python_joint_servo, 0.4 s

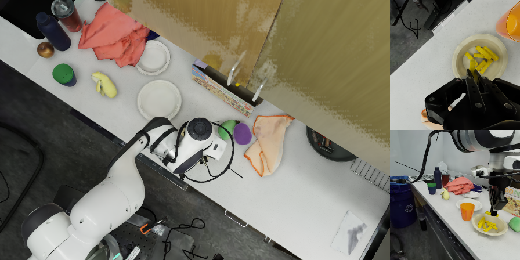R joints -12 4 -12 -126 1 129 25, 490 -223 114, -1 0 -100, 77 63 -1, 9. Camera 295 -286 1460, 19 7 -98, 36 -93 0
arm.servo_j([-0.216, 0.075, -0.213, -2.191, 0.025, 2.253, 0.444])
arm.gripper.move(0.009)

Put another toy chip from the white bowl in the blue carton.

arm.servo_j([-0.196, 0.055, -0.206, -2.204, -0.010, 2.383, 0.411])
arm.gripper.move(0.000)
